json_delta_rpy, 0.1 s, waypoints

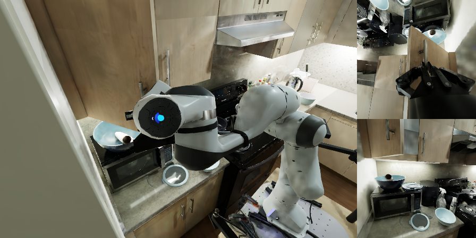R 466 470 723, 79 -36 -49, 40 92 -3, 13. Camera 0 730 1061, 60 -55 -58, -67 -74 0

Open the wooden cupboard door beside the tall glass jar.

{"arm": {"position": {"x": -7.1, "y": 7.4, "z": -0.9}, "rotation": {"roll": 1.6, "pitch": 0.0, "yaw": 0.1}, "grip": 0.00}}
